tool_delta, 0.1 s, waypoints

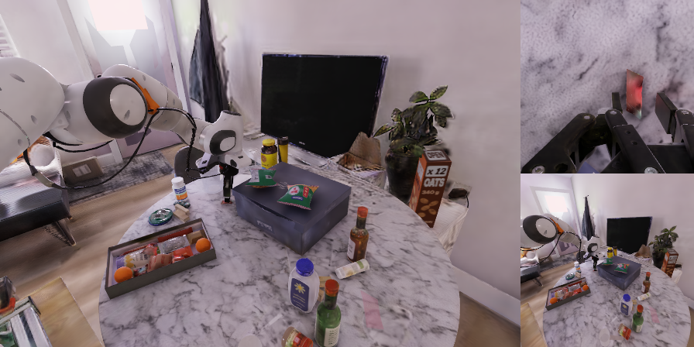R -165 557 858, -17 99 1, 0 -1 100, 38. Camera 588, -3 47 88, 100 6 0

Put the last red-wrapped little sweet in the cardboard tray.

R505502516501501501501
